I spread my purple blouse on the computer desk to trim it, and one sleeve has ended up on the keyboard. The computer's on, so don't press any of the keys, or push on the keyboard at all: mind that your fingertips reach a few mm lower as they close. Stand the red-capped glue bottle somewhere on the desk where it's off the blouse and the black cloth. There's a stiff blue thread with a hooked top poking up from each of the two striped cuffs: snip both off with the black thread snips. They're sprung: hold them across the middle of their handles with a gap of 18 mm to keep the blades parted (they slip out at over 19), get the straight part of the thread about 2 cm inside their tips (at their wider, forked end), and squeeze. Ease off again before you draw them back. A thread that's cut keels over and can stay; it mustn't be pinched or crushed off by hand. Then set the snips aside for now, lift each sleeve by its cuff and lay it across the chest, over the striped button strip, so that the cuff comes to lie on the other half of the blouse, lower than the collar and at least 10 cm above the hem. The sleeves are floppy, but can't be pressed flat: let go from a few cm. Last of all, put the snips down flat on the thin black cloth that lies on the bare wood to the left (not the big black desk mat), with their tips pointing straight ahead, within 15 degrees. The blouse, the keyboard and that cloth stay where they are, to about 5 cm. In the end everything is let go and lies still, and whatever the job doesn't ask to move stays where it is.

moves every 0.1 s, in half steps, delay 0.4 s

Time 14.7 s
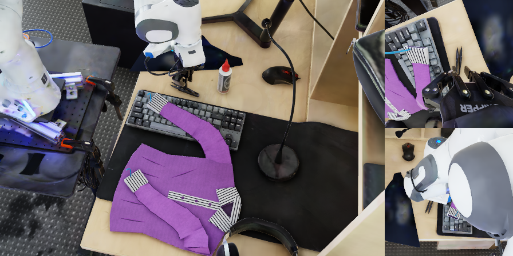C558 R500772459500600500548500588032e423620452

R505526507
R506524505
R508524506
R508522506
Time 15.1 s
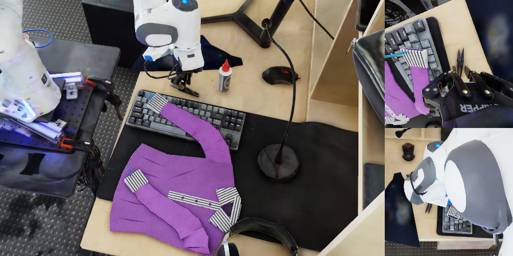C558 R499775460499600499548501588032e426622452

R508516506
R508512506
R508508506
R508506506
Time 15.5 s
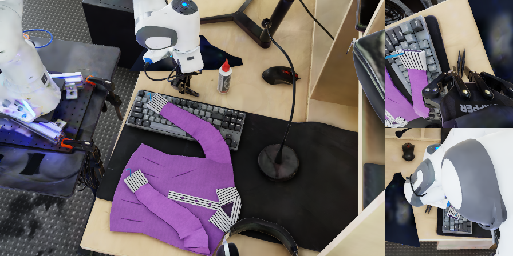C558 R498778460499600499548501588032e428623453

R508506506
R506506505
R505504504
R501504503
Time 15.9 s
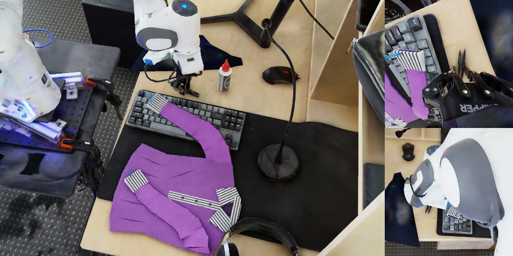C558 R499779460499600499548501588032e429624453

hold
hold
hold
hold
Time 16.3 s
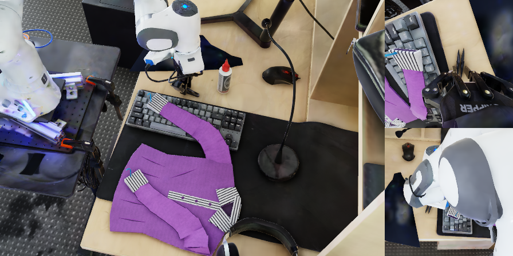C558 R499780461500600499548501588032e429624453

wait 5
R501498498500500500487
R501496498500500500487
R500498500500500500489
hold
hold
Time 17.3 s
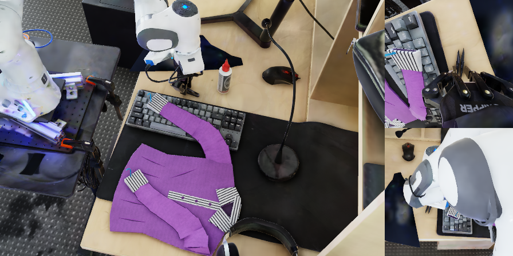C558 R499780460500600499548501588029e430625453

hold
hold
hold
R498484499
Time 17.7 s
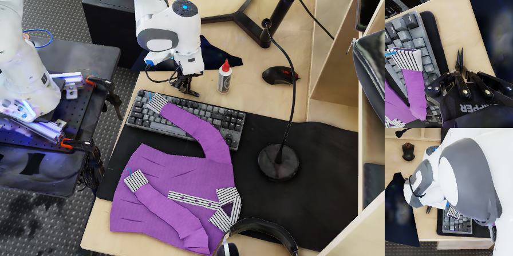C558 R499780461500600500548500588018e429624453

R498470499
R498450499
R496432498
R490442497
R486456497
R482476496
R478490494
R478496494
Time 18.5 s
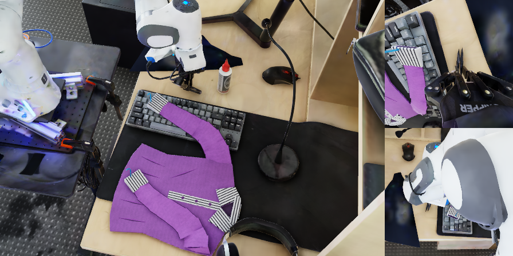C558 R502774461501600500548499588018e427622453

R480496495
R485494495
R491492496
R495494496
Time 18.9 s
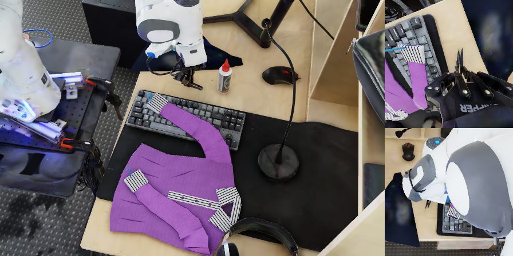C558 R501772461501600500548499588018e424621452

R499496497
hold
hold
hold
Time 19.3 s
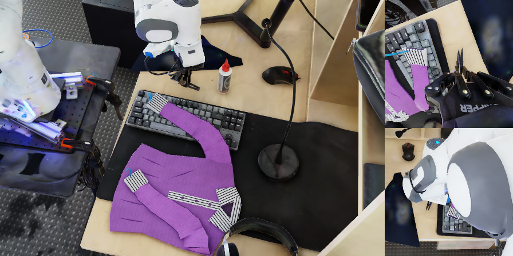C558 R499772461500600500548500588018e423620452

hold
hold
hold
hold
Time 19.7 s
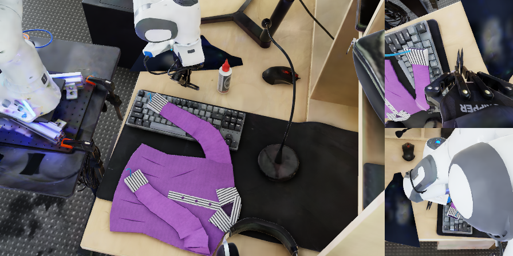C558 R499771460500600500548500588018e422620452

R502470492500488500500
R500440482500476500500
R496420445500452500500
R492410412503434499500
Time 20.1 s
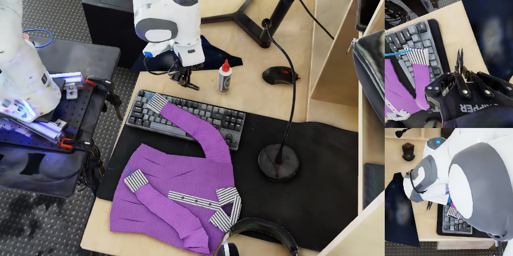C558 R499771460500600500547500588018e422619452

R479436385503430499500
R463468375503430499500
R448500410503450499500
R443520448503468499500
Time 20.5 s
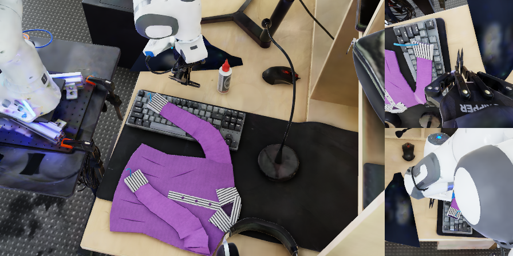C558 R500763456499600499530501595018e417617450

R461520483502482496500
R482510500503490495500
R498502504501494494500
R508494502501496494500
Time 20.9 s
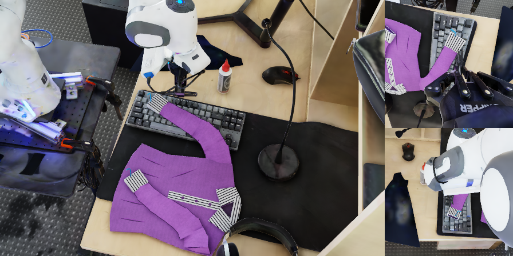C558 R493760439498600499504501600018e411614445

R510494503501496494500
R510494503501496494500
R506496501501498494500
R504498502
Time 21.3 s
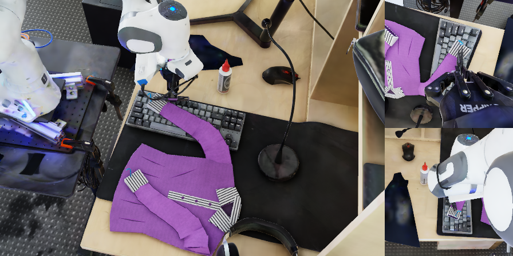C558 R490763439497600499501501600018e410614445

hold
hold
hold
hold
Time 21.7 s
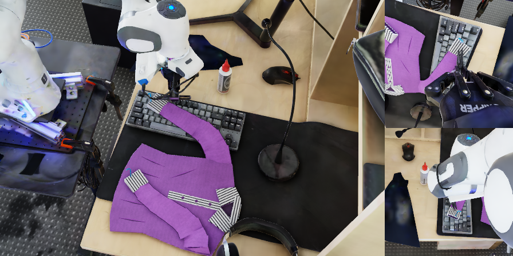C558 R491762439500600499499501600018e410613445

hold
hold
hold
hold
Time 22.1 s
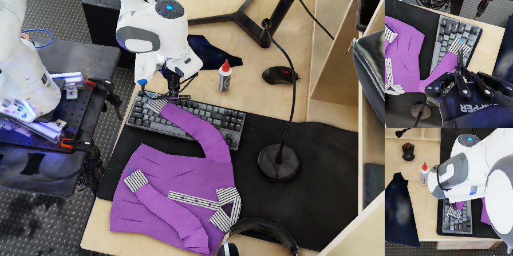C558 R491762439500600499499501600018e410613445

R493500505
R486500506
R479500507
R475500506
R476498504
R477498502
R477496502
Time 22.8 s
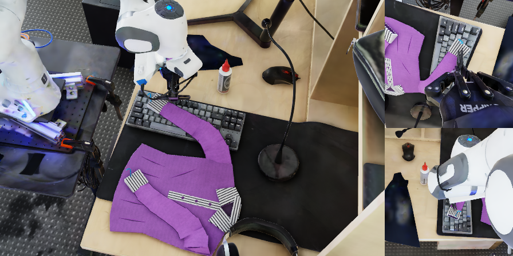C558 R490762439500600500499500600018e409613445

R478496500
R482496500
R489496499
R494496499
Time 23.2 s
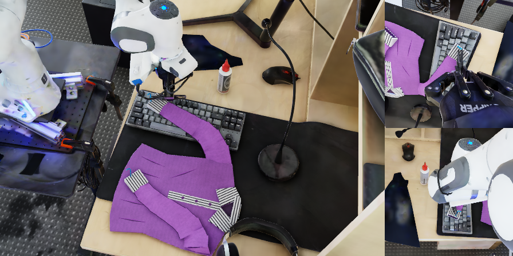C558 R487762440500600500499500600018e407613445

hold
hold
hold
hold
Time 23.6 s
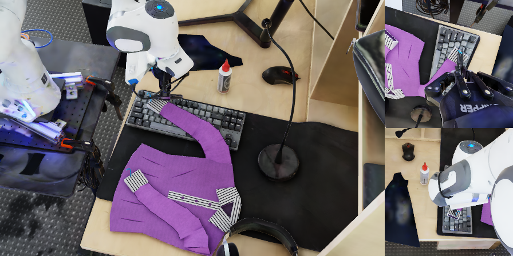C558 R485762440500600500499500600018e406612445

hold
R496500498
R495500497
R495500497
R497500496
R499500497500500500495
R499500497500500500495
hold
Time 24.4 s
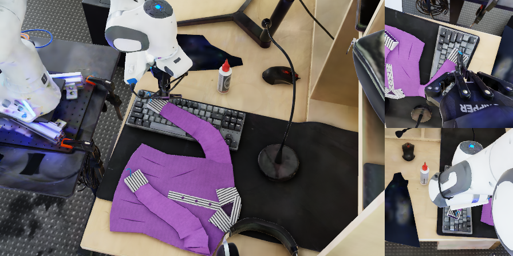C558 R484762440500600500499500600018e405612445

hold
hold
hold
hold
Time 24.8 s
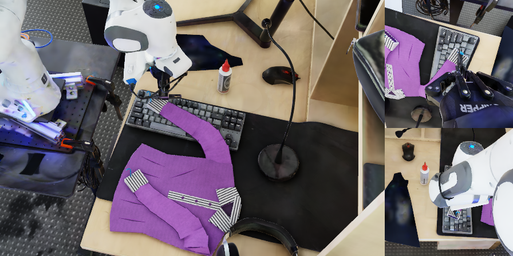C558 R484762440500600500499500600016e405612445

hold
R502500501500500500504
hold
hold
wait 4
